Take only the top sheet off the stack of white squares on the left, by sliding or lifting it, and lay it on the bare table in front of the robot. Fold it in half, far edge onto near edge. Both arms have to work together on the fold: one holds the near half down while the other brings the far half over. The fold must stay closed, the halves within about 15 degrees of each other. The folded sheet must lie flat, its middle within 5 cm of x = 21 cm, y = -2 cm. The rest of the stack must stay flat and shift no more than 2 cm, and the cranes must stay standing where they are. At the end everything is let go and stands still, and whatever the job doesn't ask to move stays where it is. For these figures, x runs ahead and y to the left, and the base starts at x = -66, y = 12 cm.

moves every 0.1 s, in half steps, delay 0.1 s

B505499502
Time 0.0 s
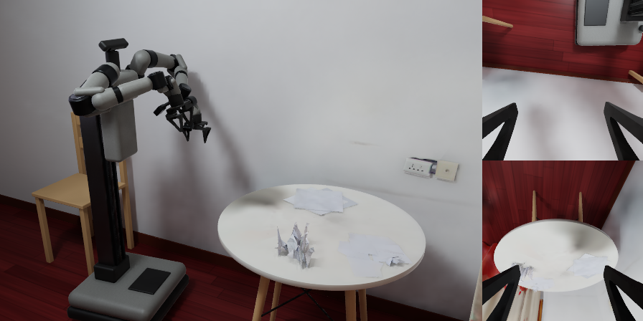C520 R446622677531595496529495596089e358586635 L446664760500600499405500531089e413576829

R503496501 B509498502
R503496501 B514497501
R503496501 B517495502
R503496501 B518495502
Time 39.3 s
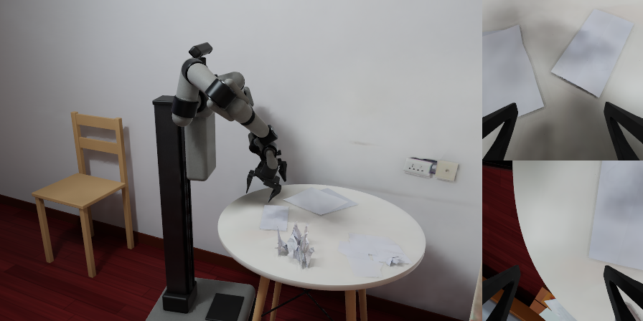C520 R519679631465594504593535488089e487570594 L541686683530566431408500461089e498607782

hold
hold
hold
hold
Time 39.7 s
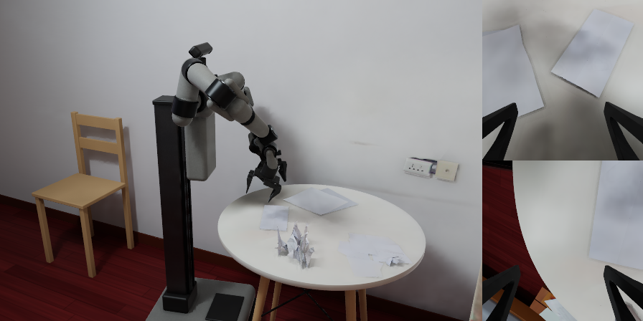C520 R519679631465594504593535488089e487570594 L541686683530566431408500461089e498607782

hold
hold
hold
hold
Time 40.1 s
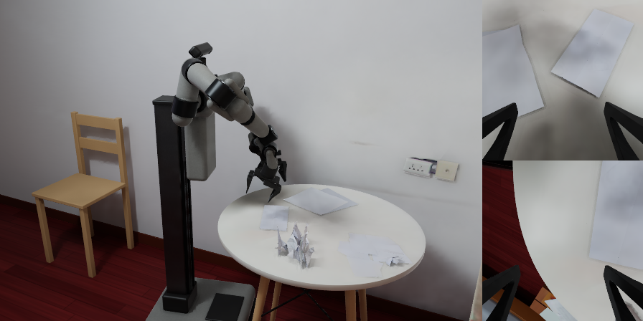C520 R519679631465593504593536488089e487570594 L541686683530566431408500461089e498607782

done
